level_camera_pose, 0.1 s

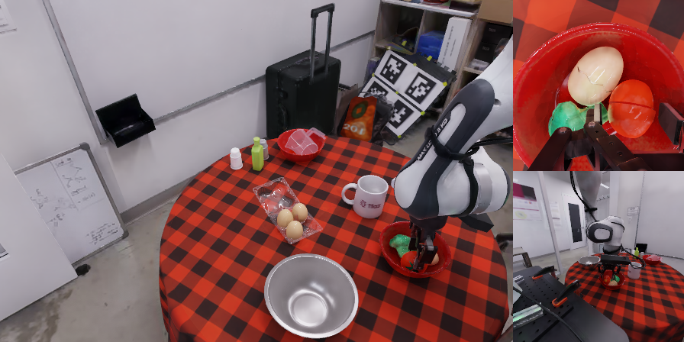R 352 701 515, -1 99 -11, -19 -11 -98, 59. Camera 750, -3 63 77, 100 4 0
R588675379499599489481489402059

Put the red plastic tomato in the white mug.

R588675379499599489481489402055
